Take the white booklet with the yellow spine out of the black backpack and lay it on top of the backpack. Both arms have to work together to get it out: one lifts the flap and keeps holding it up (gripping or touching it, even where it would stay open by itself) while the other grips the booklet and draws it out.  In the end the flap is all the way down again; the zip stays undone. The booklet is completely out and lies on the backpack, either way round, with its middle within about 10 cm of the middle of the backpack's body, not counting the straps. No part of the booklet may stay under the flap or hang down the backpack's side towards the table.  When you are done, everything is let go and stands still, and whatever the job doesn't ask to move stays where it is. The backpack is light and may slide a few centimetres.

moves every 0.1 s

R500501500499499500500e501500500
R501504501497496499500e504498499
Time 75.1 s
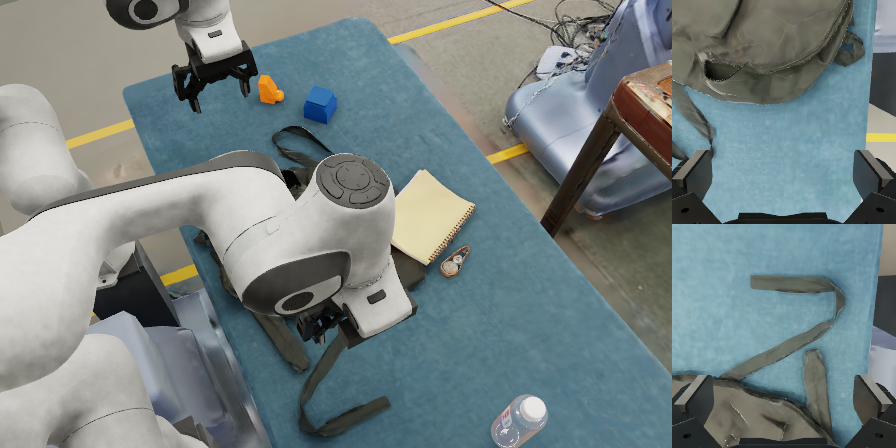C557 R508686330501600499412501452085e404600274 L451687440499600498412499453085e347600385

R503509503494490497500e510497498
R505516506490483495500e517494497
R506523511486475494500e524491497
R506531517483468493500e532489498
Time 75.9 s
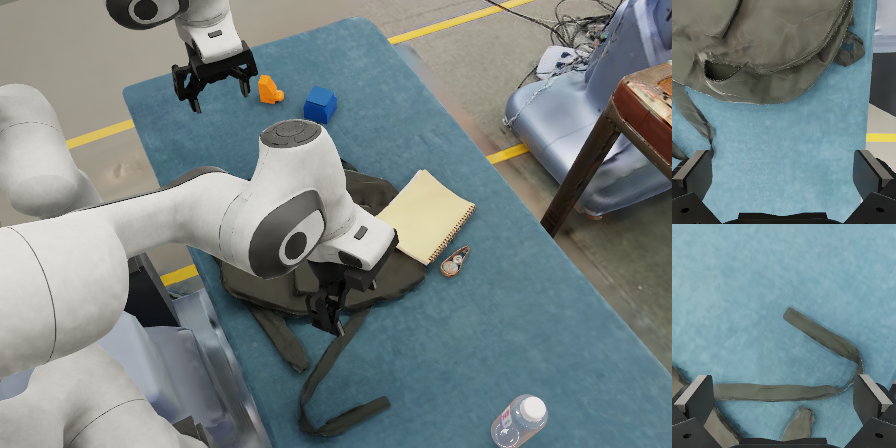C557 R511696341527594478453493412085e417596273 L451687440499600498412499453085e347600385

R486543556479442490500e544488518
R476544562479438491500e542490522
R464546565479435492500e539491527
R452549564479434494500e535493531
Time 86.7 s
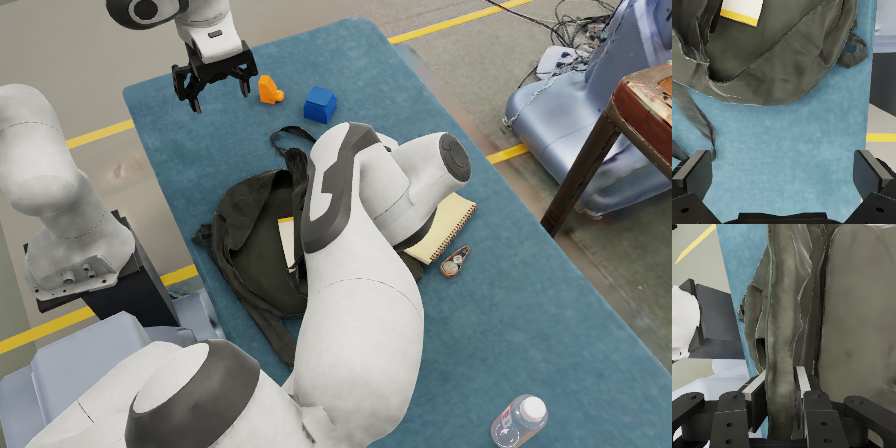C557 R493705392441577526581557514014e488614271 L451687440499600498412499453085e347600385

R503501501
hold
R500501498
R500501497
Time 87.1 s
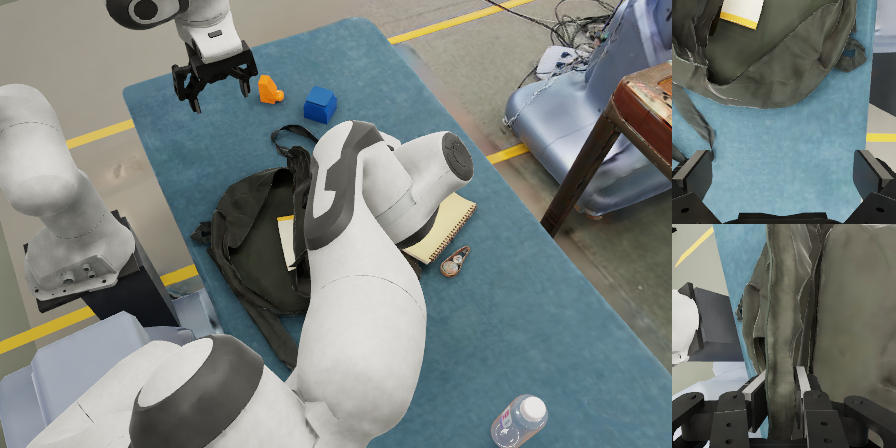C557 R494705392441577526581558512014e488614272 L451687440499600498412499453085e347600385

R499501497
R500500497
R499500497
R499500497
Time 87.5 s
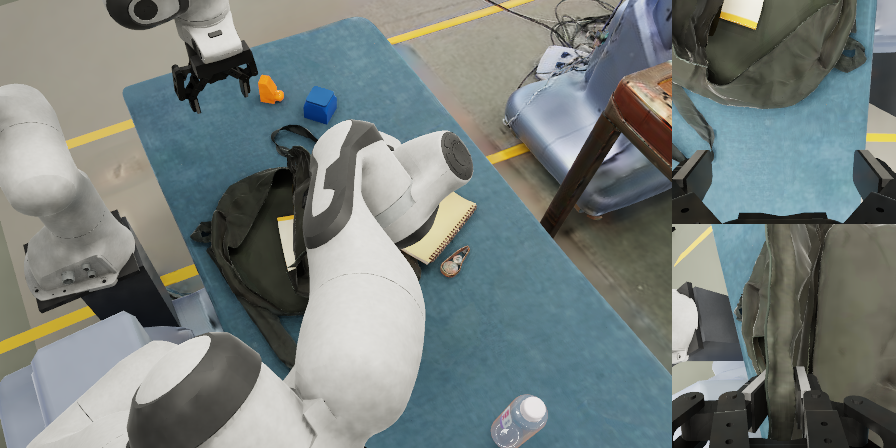C557 R494705392441577525581557512014e488614272 L451687440499600498412499453085e347600385

R499500497
R499500497
R500500497 Le500500500
R500500498 L500502498501499501500e500500502
L501504496502498502500e500499504
L501507494503497503500e500499507
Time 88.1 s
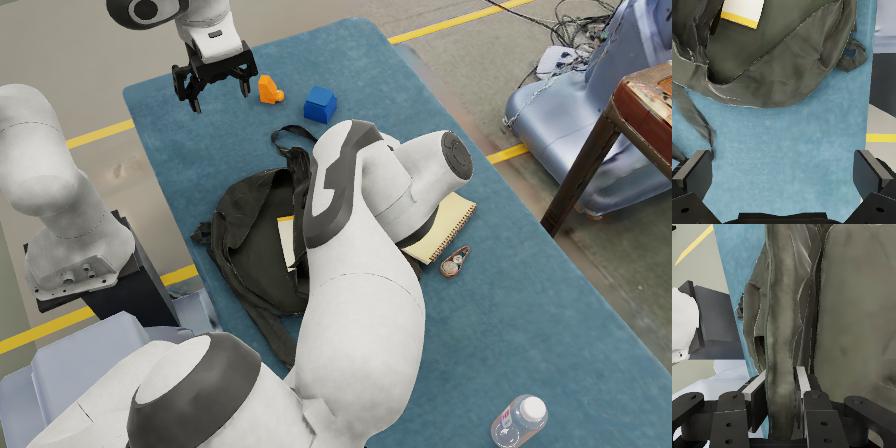C557 R493705392441577525581558512014e488614272 L451687440499600499412499452085e347600385

L502511491505496504500e500498510
L502515488506495505500e501497513
L503518486508494506500e503496516
L505521484509494506500e505495518
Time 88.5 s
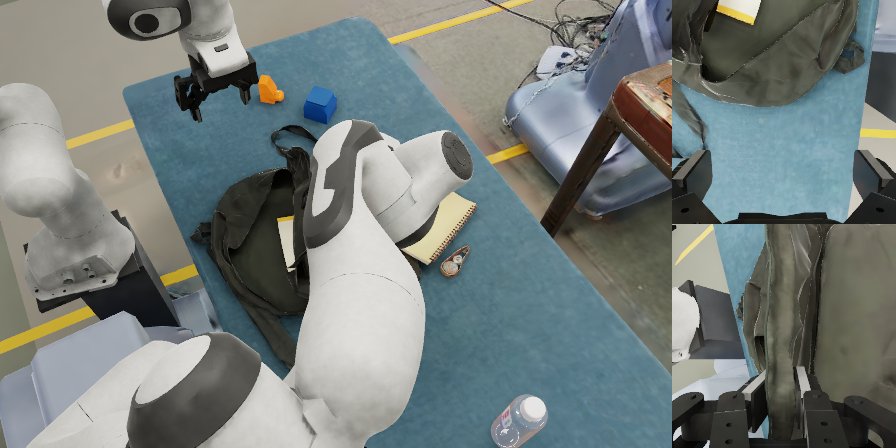C557 R493705392441577525581558512014e488614272 L451690436495600503415497448085e346600388

L506523483510493506500e507494520
L507525482512493505500e510493521
L508525481513492504500e512493522
L508526479514492503500e513492522
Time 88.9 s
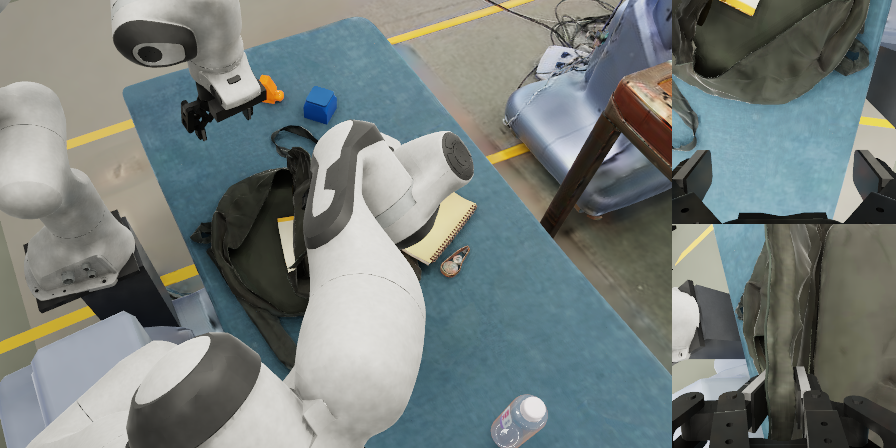C557 R493705392441577525581558512014e488614272 L452695431490599513419500442085e347599393

L508526477515493502500e514493522
L508526476516493500500e516493522
L508526474517494498500e517493521
L509525472517494496500e518493520
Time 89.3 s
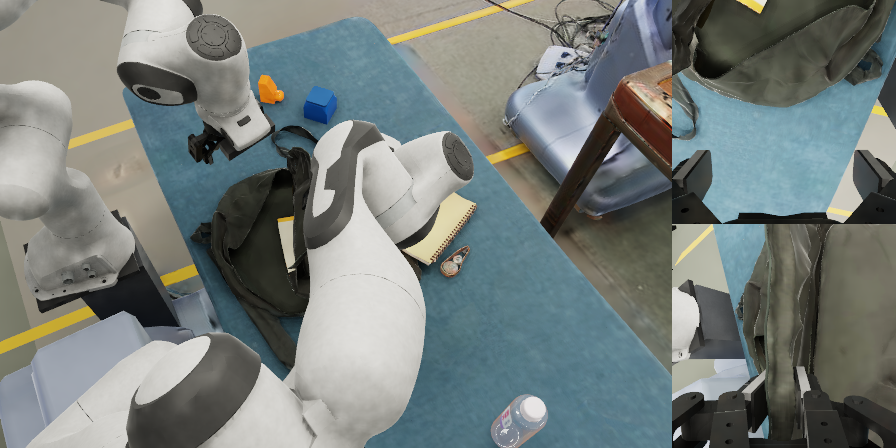C557 R494705392441577525581558512014e488614272 L454701423489595528423509436085e349598400

L508525470516495494500e519493519
L508525469516496492500e520493517
L507524468515497490500e521494516
L506524467514497488500e522494514
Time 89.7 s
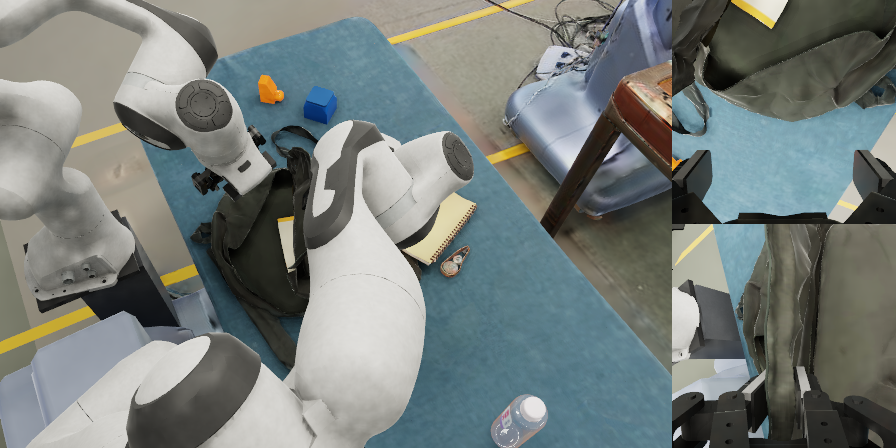C557 R494705392441577525581558512014e488614272 L456706414495591542428526436085e353596405

L505524465513498486500e523494512
L504523465511499485500e523494510
L503523464510500484500e523494508
L501522464508501484500e523495506
